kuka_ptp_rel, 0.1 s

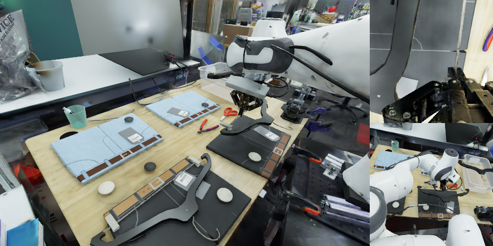R joints 86 77 -86 -144 84 111 36, 438 -70 118, 4 -12 -99, 100 -6 5, 5. Camera 308 608 481, 42 -71 -56, -83 -55 7

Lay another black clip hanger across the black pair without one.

PTP_REL {A1 0.37, A2 0.14, A3 1.75, A4 -0.28, A5 1.86, A6 0.90, A7 -0.06}
GRIP(0.0)
